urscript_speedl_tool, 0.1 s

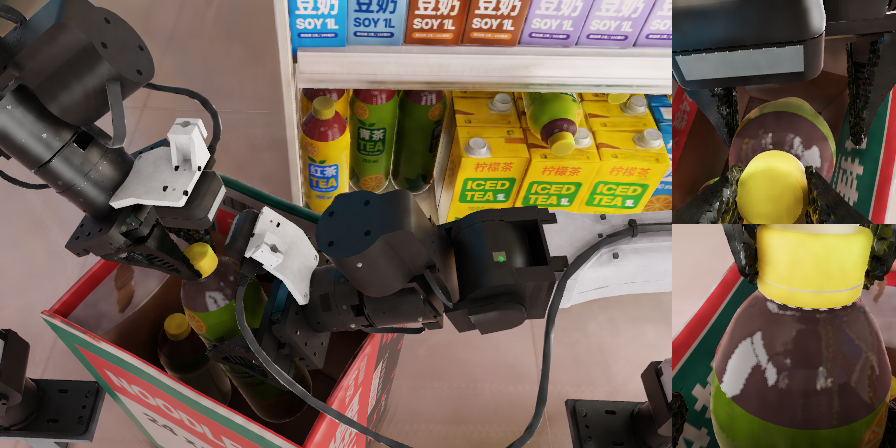R -94 500 270, -88 46 12, 19 9 98, 91. L -125 438 291, 57 81 -16, -26 -1 -97, 31. Camera 925, 0 80 60, 100 0 0

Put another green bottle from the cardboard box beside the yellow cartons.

speedl(in_tool([-0.001, 0.002, -0.006, 0.00, 0.00, 0.00]), a=5) # right
rq_move(7) # right
speedl(in_tool([0.000, 0.000, 0.000, 0.00, 0.00, 0.00]), a=5) # left
rq_move(255) # left
